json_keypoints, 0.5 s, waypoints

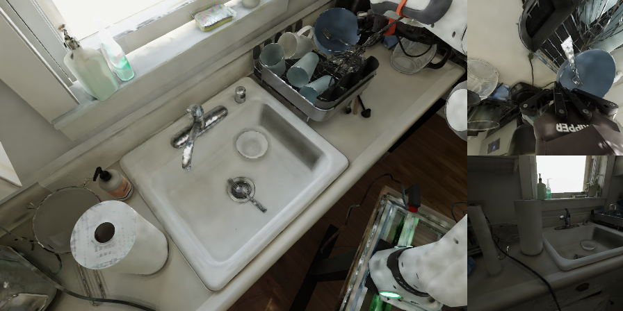R 452 -634 203, 33 -27 -90, 85 50 17, 3. Camera 398 306 806, 25 -39 -88, -85 -53 -1
{"arm": {"points": [412.4, -602.1, 311.3, 442.6, -640.0, 200.9, 462.4, -628.5, 204.8]}}

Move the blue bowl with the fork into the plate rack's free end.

{"arm": {"points": [432.6, -587.7, 302.3, 441.7, -636.9, 192.7, 459.5, -627.9, 192.0]}}
